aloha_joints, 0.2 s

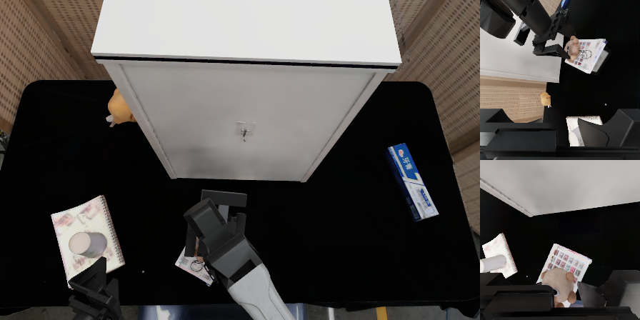R joints 43 112 101 -56 3 39, 310 60 144, 34 23 -91, 9 -97 -21, 74. L joints 16 26 35 -42 31 89, 223 262 206, 84 -30 -46, -52 -16 -84, 74. Camera 239 -1 906, 36 2 -93, 13 -99 3
[0.277, 0.451, 0.619, -0.735, 0.539, 1.558, 1.00, 0.751, 1.949, 1.771, -0.974, 0.061, 0.679, 1.00]

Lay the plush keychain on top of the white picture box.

[0.277, 0.451, 0.619, -0.735, 0.539, 1.558, 1.00, 0.763, 1.867, 1.893, -1.142, 0.067, 0.689, 1.00]
